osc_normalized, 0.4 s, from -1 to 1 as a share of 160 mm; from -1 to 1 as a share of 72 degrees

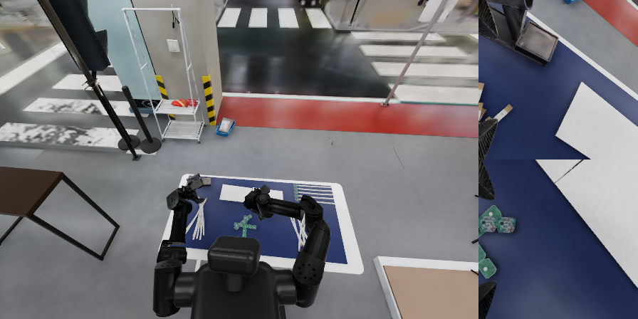R 468 -107 52, 3 -5 -100, -73 -68 1, 95. L 643 244 67, 50 -32 -81, -82 -47 -33, 95. Camera -124 -23 1308, 65 0 -76, -2 -100 -2

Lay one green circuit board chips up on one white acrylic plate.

[0.000, 0.244, -0.014, 0.029, 0.017, -0.060, -1.00, 0.000, 0.000, 0.000, 0.000, 0.000, 0.000, -1.00]
